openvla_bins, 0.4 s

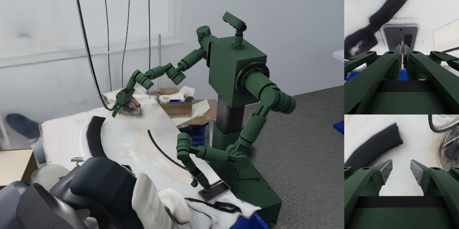R -348 -6 2099, -43 65 63, 53 -39 75, 44. L 182 378 1701, 39 58 72, -55 -47 68, 3. Camera 1316, 0 -83 -56

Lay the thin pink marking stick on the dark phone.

65 118 157 160 58 138 135 128 133 131 128 128 128 0
